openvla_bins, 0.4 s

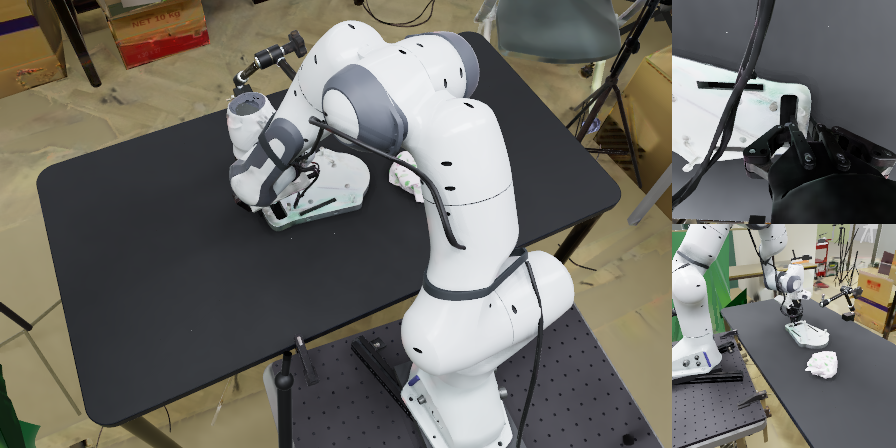R -166 -36 1301, 0 54 84, -87 41 -26, 22. Camera 1100, 0 -53 -85

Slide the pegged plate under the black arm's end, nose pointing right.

136 124 135 128 128 128 0
